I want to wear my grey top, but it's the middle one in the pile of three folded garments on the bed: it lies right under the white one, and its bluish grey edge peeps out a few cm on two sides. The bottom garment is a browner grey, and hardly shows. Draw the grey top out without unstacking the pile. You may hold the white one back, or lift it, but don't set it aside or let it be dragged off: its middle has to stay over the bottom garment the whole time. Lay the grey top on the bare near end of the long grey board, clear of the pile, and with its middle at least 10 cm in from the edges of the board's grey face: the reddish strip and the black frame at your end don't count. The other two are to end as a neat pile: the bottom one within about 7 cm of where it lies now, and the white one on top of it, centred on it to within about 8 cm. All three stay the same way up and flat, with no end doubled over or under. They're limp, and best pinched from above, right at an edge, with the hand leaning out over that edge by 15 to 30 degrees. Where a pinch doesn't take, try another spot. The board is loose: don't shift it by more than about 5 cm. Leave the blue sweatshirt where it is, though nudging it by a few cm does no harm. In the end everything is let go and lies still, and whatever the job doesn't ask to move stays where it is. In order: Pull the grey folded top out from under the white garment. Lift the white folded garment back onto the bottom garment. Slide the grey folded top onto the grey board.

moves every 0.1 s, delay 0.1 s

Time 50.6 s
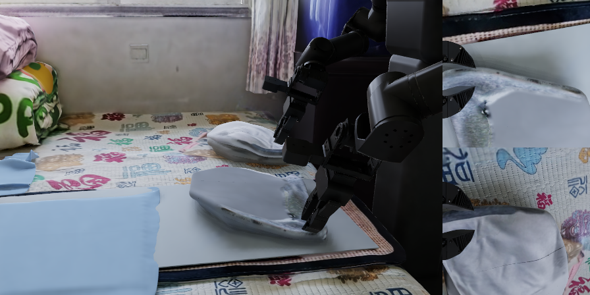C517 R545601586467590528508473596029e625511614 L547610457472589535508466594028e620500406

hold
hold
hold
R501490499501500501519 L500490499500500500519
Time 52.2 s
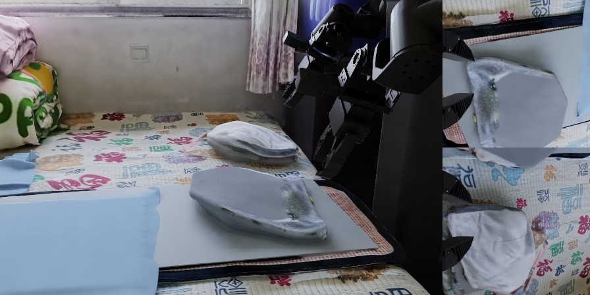C517 R551569581452584526504472596048e637503622 L551577454472589535508466594047e626478392

hold
hold
hold
hold
hold
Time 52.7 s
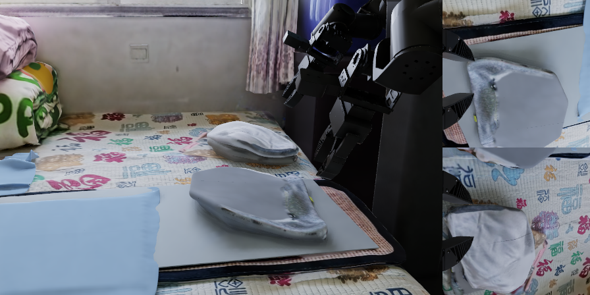C517 R551568581452583526504472596048e637503622 L551577454472589535508466594047e627479392

hold
hold
hold
hold
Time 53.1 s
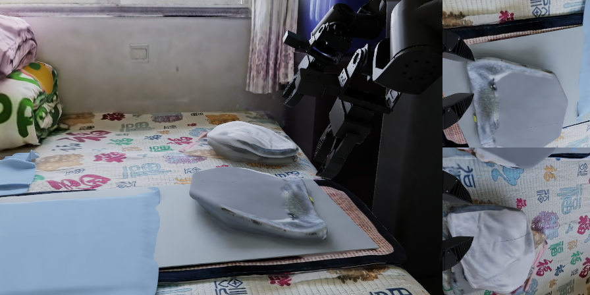C517 R551568581452583526504472596048e637503622 L551577454472589535508466594047e627479392

hold
hold
hold
hold
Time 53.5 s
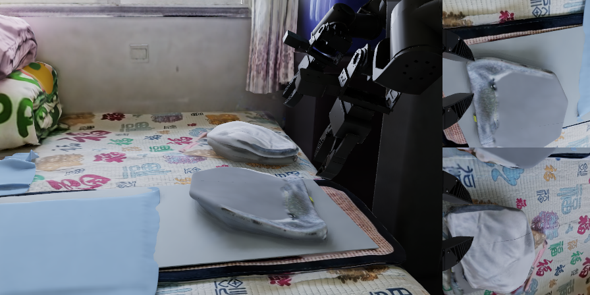C517 R551568581452583526504472596048e637503622 L551577454472589535508466594047e627479392

hold
hold
hold
hold
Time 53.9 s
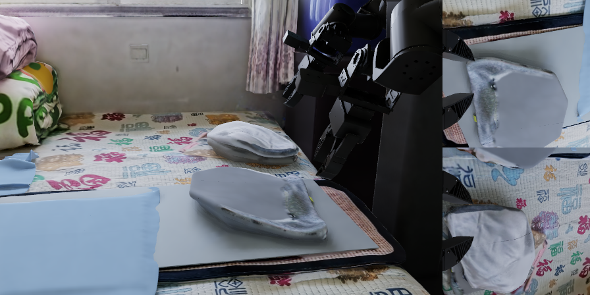C517 R551568581452583526504472596048e637503622 L551577454472589535508466594047e627479392

done
